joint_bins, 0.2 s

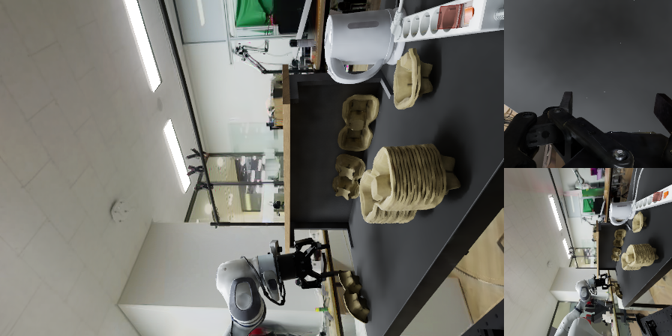R joints 118 53 -85 -138 65 129 128, 443 236 162, 17 -3 -98, 63 -77 14, 82. Camera -30 -588 298, 73 68 11, 7 9 -99

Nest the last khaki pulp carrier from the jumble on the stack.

116 128 143 159 112 121 122 238
